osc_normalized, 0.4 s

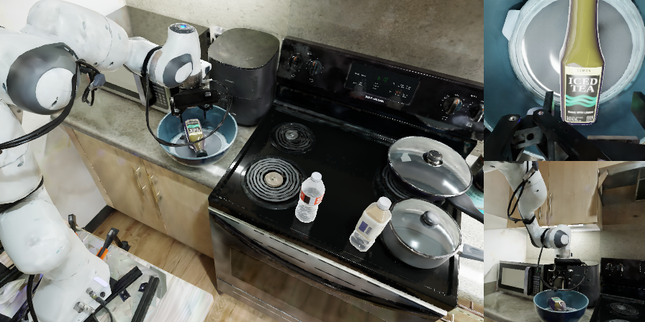R 574 -45 114, 5 5 -100, -65 76 0, 78. Camera -129 -550 853, 60 27 -75, 42 -91 1

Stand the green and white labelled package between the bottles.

[0.022, 0.009, -0.295, 0.000, -0.007, -0.003, -0.96]
